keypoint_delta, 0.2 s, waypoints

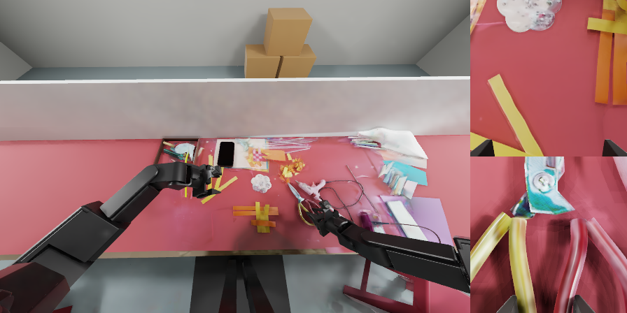R 346 646 72, -29 78 55, 88 -1 48, 30. L -70 505 158, 64 77 7, 12 -1 -99, 61. Base. Camera 665, 0 87 49, 100 0 0

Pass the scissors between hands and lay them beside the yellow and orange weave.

R496478499521500510478500486 L500500500501500496499500505 B500500500
